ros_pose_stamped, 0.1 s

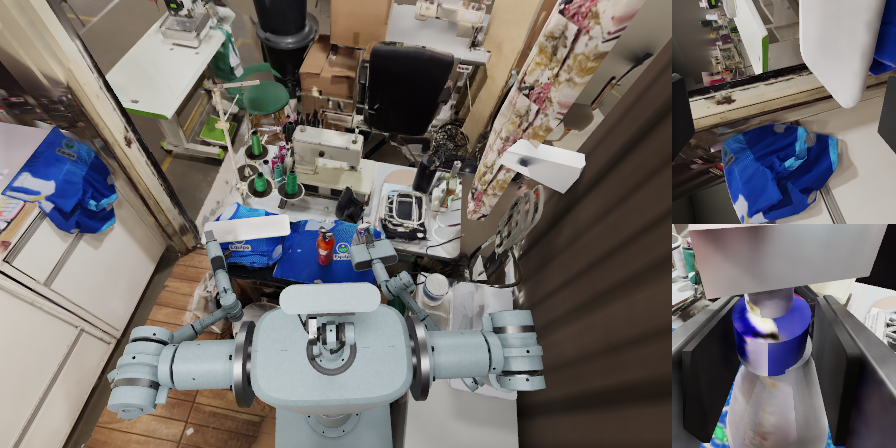R 540 -136 197, 92 17 -34, 18 -98 1, 32. L 510 433 195, 85 38 -35, -39 1 -92, 88. Camera -148 6 1431, 51 -3 -86, -4 -100 1
right_pose: {position: {x: 0.5405, y: -0.1358, z: 0.1966}, orientation: {x: -0.816, y: -0.076, z: -0.571, w: 0.049}}
right_gripper: {position: 0.0323}
left_pose: {position: {x: 0.5102, y: 0.4331, z: 0.1952}, orientation: {x: -0.651, y: 0.503, z: -0.269, w: 0.502}}
left_gripper: {position: 0.0875}

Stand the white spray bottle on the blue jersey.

right_pose: {position: {x: 0.5405, y: -0.1358, z: 0.1949}, orientation: {x: -0.818, y: -0.079, z: -0.568, w: 0.051}}
right_gripper: {position: 0.0000}
left_pose: {position: {x: 0.5119, y: 0.4334, z: 0.1971}, orientation: {x: -0.652, y: 0.502, z: -0.269, w: 0.501}}
left_gripper: {position: 0.0876}
